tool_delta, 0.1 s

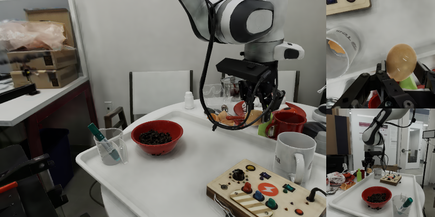R 251 288 580, 4 100 4, -46 -2 89, 45. Camera 403, -3 39 92, 100 6 0

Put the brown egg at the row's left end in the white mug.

R506465477498503490460
